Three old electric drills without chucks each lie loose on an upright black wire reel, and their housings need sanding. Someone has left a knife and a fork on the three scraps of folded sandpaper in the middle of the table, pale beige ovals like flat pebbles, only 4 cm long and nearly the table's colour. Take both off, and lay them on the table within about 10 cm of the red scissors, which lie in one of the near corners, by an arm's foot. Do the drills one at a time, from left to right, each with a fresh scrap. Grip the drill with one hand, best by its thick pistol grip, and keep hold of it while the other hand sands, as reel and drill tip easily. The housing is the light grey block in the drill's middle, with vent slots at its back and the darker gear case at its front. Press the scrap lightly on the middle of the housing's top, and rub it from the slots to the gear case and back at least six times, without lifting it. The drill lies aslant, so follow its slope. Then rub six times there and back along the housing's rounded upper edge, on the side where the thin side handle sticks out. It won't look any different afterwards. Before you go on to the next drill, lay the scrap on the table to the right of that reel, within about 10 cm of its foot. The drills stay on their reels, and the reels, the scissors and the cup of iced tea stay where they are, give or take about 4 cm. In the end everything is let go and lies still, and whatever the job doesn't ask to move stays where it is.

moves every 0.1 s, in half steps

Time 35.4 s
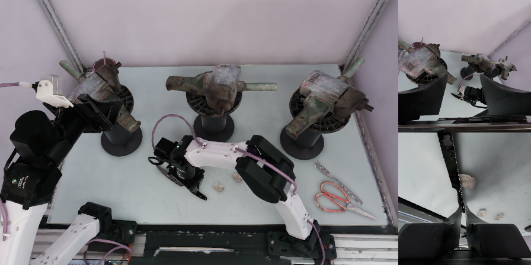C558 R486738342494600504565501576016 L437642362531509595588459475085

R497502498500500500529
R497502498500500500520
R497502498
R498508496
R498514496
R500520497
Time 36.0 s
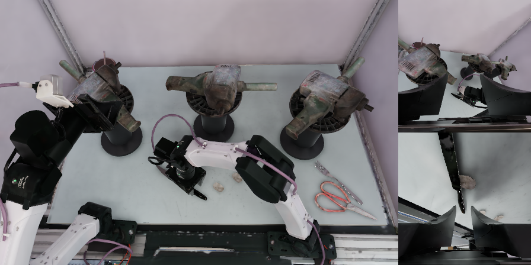C558 R486738343493600504565501576040 L437642362531509595588459475085

R502526497
R505526494
R509526492497500495500
R513526490495500493500
R514526488496502492500
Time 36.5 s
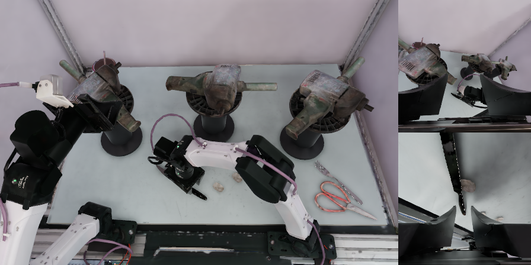C558 R484738344490599506565502576040 L437642362531509595588459475085

R514526488496500492500
R516526487496500492500
R516526490495500493500
R516524490495502493500
R511518493497500495500
R504512495
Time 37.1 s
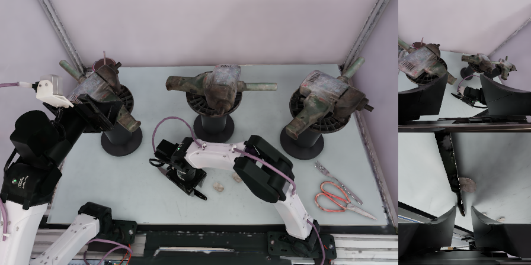C558 R486740342493600505565501576040 L437642362531509595588459475085

R501504498
hold
hold
hold
R497500495500490500460
R492500491500478500460
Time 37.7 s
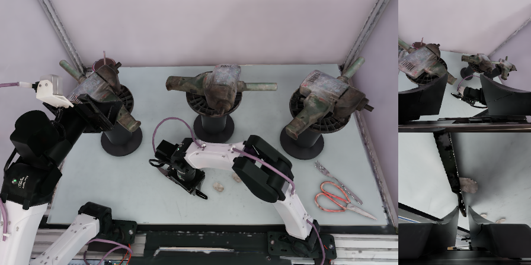C558 R486741342493600504565501576025 L437642362531509595588459475085

R493500492500478500476
R493500492500482500485
R493500492500488500484
R493500492498490499485
R493500492498492499490
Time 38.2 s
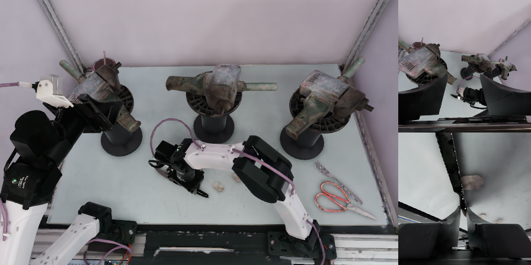C558 R486741342493600504561501579017 L437642362531509595588459475085

R493500492499492502490
R491500495499494502490
R492500497
R496500499
R496500499
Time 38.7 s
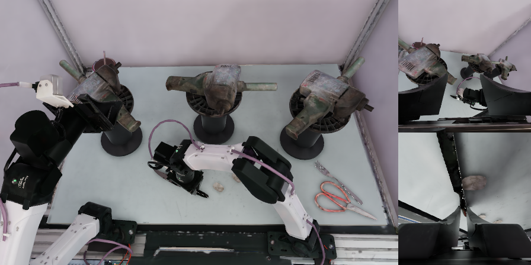C558 R485741342493600504558500582017 L437642362531509595588459475085

R496500499
R496500499
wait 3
R500472500
R500444500
R499446502
R499452502
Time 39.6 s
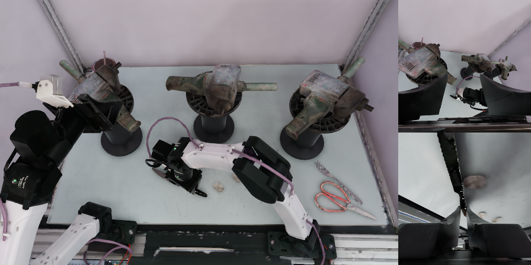C558 R484738342494600503558501582017 L437642362531509595588459475085

R503464502
R504470501
R502470504
R501470506
R498470506505502504490
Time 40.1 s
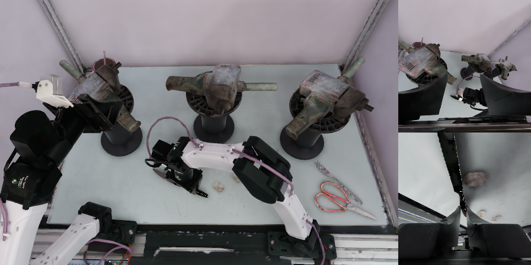C558 R485738341495600502558501582016 L437642362531509595588459475085

R497472508506502505490
R495474506505502507490
R496482505503500505490
R499494504
R502504501
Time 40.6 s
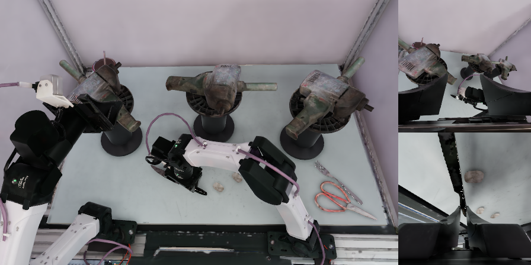C558 R484733341492600504557502582016 L437642362531509595588459475085

R502508501
R502508501
R502508501
R502508501
R502508501
R502508501
R502508501
R502508501
R502506501
R502506501
R500506500
R500506500
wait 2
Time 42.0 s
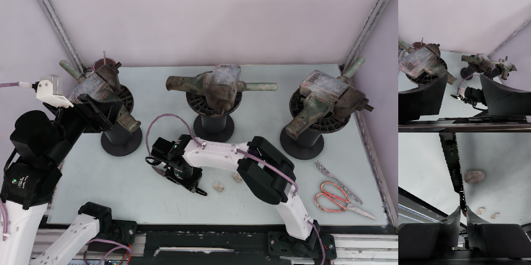C558 R484734341493600503558502582016 L437642362531509595588459475085

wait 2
R510482497501516506490
R519466495500532510490
R533456490497546513490
R543444491496554518490
R546444493497558520490
R547454492495560519490
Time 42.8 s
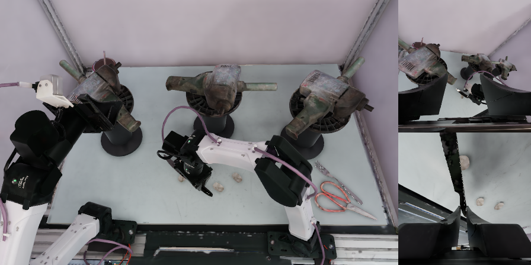C558 R492728341489599505576505565016 L437642362531509595588459475085

R549470490494560518490
R549480490493560515490
R549486493493560515490
R547488496493560515490
R547492496495560516490
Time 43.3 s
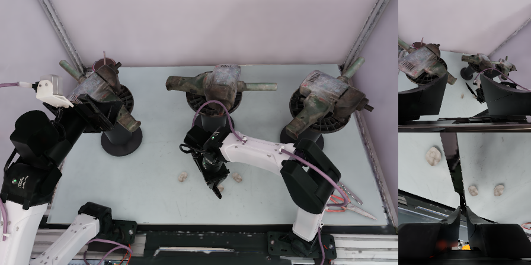C558 R503725341485599508593511535016 L437642362531509595588459475085

R547494496495558516490
R547496492495558516490
R547496492495558516490
R546498490498560516490
R546498490498560516490
